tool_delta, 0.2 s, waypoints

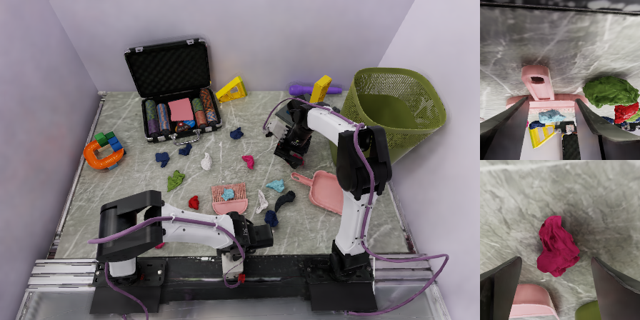R 221 820 509, -15 99 7, 39 0 92, 75. L -13 833 261, -7 94 33, -99 -3 -13, 48. Camera 858, 2 86 52, 100 -2 0

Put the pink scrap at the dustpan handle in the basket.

R501503518500500500460 L501492508504499499499
